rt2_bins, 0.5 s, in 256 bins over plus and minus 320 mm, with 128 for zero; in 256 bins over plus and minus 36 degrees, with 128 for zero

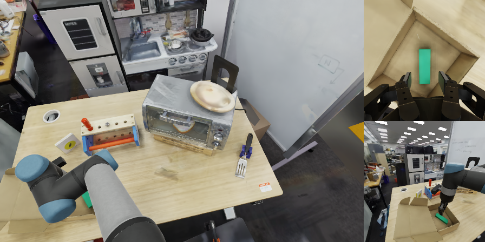R 488 329 100, 0 -1 -100, 35 -94 1, 46. Camera 162 11 914, 51 -20 -84, -35 -94 0

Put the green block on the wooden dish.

0 127 127 107 128 128 126 118
